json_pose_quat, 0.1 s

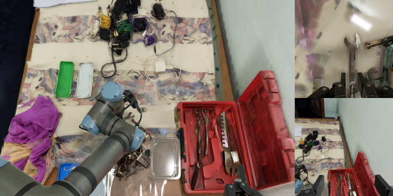R 256 -225 727, 81 -18 -56, -14 -98 11, 88. L 601 105 32, 1 0 -100, -85 -53 -1, 24. Camera 195 -25 1153, 42 -1 -91, -1 -100 0
{"right": {"position": [0.256, -0.225, 0.727], "rotation": [0.083, 0.882, -0.038, 0.463], "gripper": 0.088}, "left": {"position": [0.601, 0.105, 0.032], "rotation": [0.002, -0.876, 0.483, -0.003], "gripper": 0.024}}

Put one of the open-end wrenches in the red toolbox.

{"left": {"position": [0.600, 0.104, 0.017], "rotation": [0.002, -0.876, 0.482, -0.001]}}
